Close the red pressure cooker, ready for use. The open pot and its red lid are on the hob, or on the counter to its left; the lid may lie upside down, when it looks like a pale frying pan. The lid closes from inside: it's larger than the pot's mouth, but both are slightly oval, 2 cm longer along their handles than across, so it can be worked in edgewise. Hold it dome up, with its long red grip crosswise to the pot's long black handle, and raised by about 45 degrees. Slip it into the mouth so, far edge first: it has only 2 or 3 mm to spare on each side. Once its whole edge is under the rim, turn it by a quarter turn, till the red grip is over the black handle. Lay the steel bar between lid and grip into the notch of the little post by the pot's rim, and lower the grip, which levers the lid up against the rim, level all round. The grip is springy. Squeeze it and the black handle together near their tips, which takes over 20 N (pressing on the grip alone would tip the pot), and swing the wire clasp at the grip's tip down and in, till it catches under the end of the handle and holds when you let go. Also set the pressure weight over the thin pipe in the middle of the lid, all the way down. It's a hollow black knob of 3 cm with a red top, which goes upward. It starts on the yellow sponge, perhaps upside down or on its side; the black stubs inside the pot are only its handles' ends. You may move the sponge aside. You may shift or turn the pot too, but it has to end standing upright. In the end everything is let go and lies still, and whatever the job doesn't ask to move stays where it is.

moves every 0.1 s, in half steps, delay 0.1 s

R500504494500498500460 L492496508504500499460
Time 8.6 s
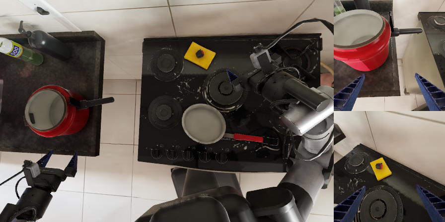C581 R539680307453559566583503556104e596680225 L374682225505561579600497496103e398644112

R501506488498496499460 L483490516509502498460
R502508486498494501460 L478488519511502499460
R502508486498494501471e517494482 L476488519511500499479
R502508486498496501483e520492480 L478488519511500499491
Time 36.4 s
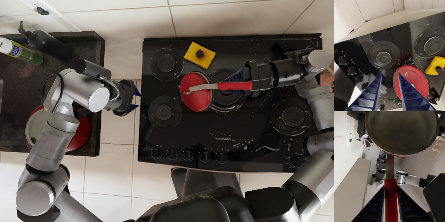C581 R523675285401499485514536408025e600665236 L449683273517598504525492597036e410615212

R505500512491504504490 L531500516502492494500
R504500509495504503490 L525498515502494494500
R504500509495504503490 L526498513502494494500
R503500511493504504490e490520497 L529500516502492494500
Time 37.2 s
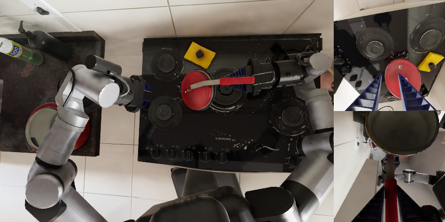C581 R525677289401494491507525403025e597669236 L460684278524597505513492599036e414617216

R505502512493504504490 L534500513502494494500
R502500509495502505490 L526498513502494494500
R501498504 L524498512502494494500
L527500515502492492500
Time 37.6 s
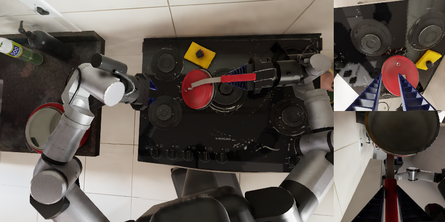C581 R526677291401492493505521402025e596670236 L465684279527596506509492599036e416619217

R500496500 L533500517500492492500
R498496499 L531500516500492494500
R498496499 L531500516502492494500
L531500516502492492500
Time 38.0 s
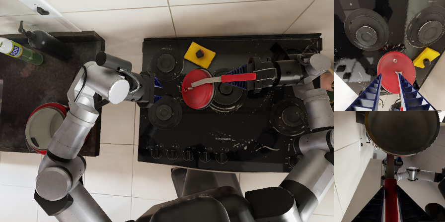C581 R526677291401492493505521402025e596670236 L470685281530595506503492600036e418620219

L533500515500494492500
L526500513500494494500
L525498515502494494500
L527500515502494494500
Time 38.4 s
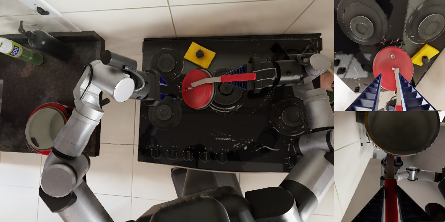C581 R526677291401491493505521402025e596670236 L475685283534594507498493600036e420621220

L531500514502492494500
L531500514502492494500
L531502514500494494500
L531502514500494494500
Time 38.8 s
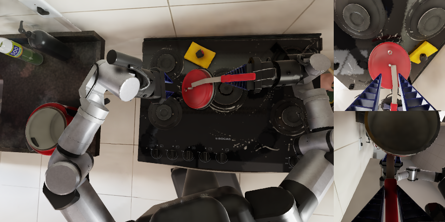C581 R526677291401491493505521402025e596670236 L480686285536593508493494600036e422622221

L529500516502492494500
Re497508495 L526500513502494494500
Re497508495 L522502510502496494500
L520504509
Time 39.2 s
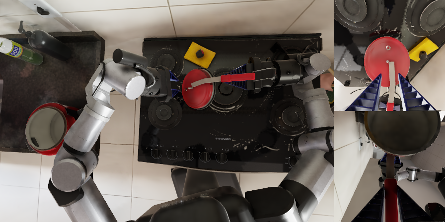C581 R526677291401491493505521402025e596670236 L485687287539592509489495599036e425623223

L520504509501498496500
L518504509
L516504508501496498500
L516504508
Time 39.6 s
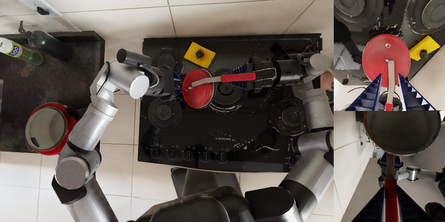C581 R526677291401491493505521402025e596671236 L489688288541591510487495599036e427624224

L514504508
L512502509502498499500e503512503
L510502509e501512502
L513500505
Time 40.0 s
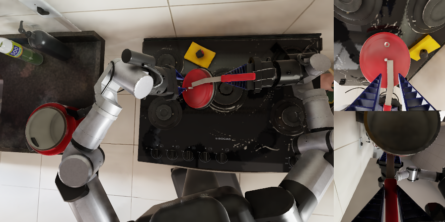C581 R526677291401491493505521402025e596671236 L490689289540591510486495599036e428626224

L513500505501498496500
L513502505
L513502505
L513502505
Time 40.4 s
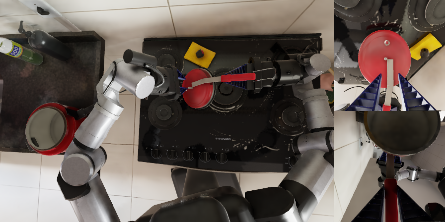C581 R526677291401491493505521402025e596671236 L492690289541590510485496599036e429627225

L510502509
L510502509502496499500
L511502507
L509502504
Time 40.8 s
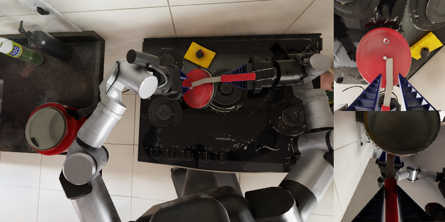C581 R526677291401491493505521402025e596671236 L494691290542590511484495599036e430627225

L505500505
L503498505
L503498505
L503498505
L501498502
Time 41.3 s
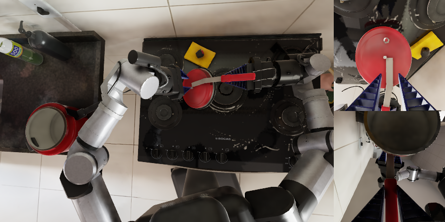C581 R526677291401491493505521402025e596671236 L495691290542590511483495599036e430627225

hold
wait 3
L504502501501500498493
L508504502501500498493
L510506501
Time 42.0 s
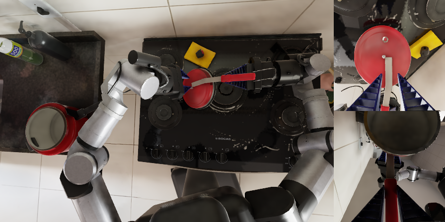C581 R526677291401491493505521402025e596671236 L495691291543590512483495598030e431628225

L510506501499502498500
L508506502
L508506500499500496500
L511504499
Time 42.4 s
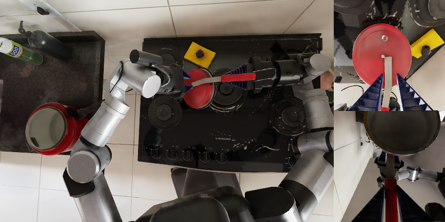C581 R526677291401491493505521402025e596671236 L497692291544589512484495599029e432629226

L509506498
L508506500
L508508500
L508508500
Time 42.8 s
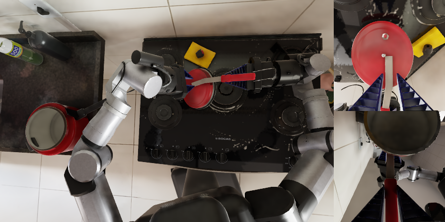C581 R526677291401491493505521402025e596671236 L499693291545589512484495599029e432630226

L508508500
L506508502
L504508501
L506508502
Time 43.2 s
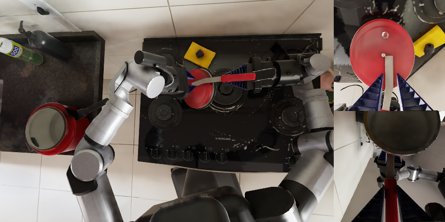C581 R526677291401491493505521402025e596671236 L500694291545589512484495599029e433630226

L506510500
L506510500
L504506499
L506506500
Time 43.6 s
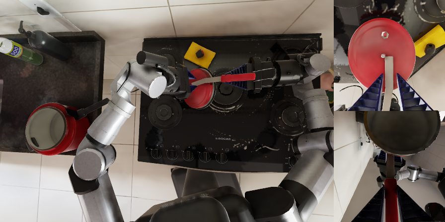C581 R526677291401491493505521402025e596671236 L501696291545589512484495599029e434631226

L506508502
L506508502
L504506501
L504506501
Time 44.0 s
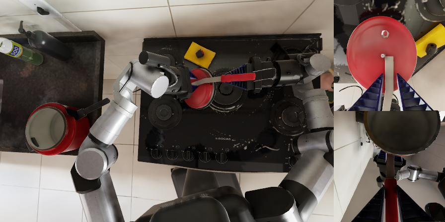C581 R526677291401491493505521402025e596671236 L502696292545589512484495599029e435632227

L504508501
L504508499
L506508500
L506508500
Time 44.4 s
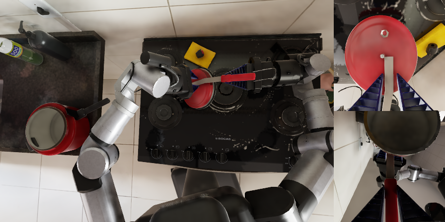C581 R526677291401491493505521402025e596671236 L503697292545589512484495599029e436632227

L500500500
L500500500
hold
hold
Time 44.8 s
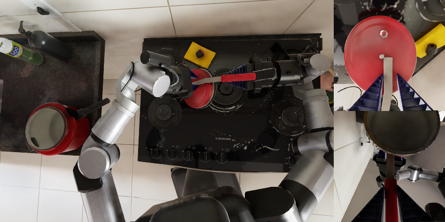C581 R526677291401491493505521402025e596671236 L503697292545589512483495598029e437632227

L502500499500500500471
L502500499500500500471
L501500502500500500483
L501500502500500500483
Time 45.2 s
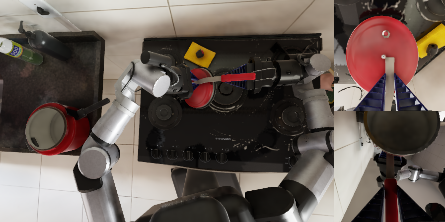C581 R526677291401491493505521402025e596671236 L503697292545589511484496599018e437632227

L501500502501498498483
hold
hold
hold
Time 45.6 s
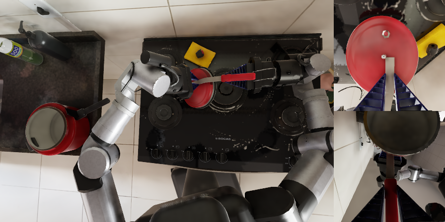C581 R526677291401491493505521402025e596671236 L503697292545589511484496599018e437632227

hold
R501500498500500500538
R501500498500500500538
R500500500501500498532
R501502502499502498512
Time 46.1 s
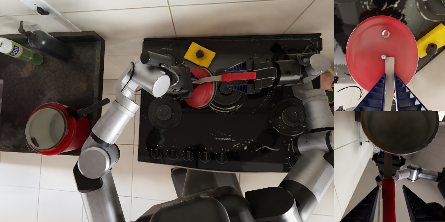C581 R526677291401491492506521402060e596671236 L503697292545588512483495598018e437632227

hold
hold
hold
hold
